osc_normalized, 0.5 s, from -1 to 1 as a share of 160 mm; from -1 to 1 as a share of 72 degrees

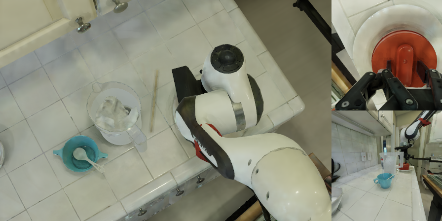R 382 -150 86, -1 3 -100, 85 -53 -3, 48. Camera 193 181 1492, 18 -16 -97, -67 -74 0

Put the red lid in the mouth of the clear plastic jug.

[-0.004, 0.001, 0.004, 0.002, 0.000, 0.002, 0.82]
